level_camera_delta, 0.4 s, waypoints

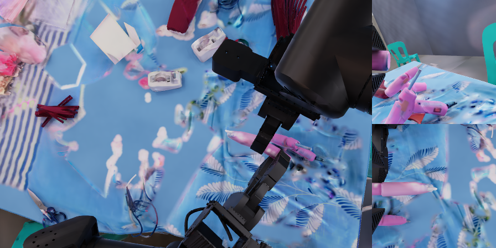R 14 609 129, -21 96 -16, 48 25 84, 57. L 41 688 86, 58 30 76, -44 90 -1, 30. Camera 852, -24 94 25, 97 24 0

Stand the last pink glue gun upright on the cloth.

R491546494499500500501 L501500500500500500483
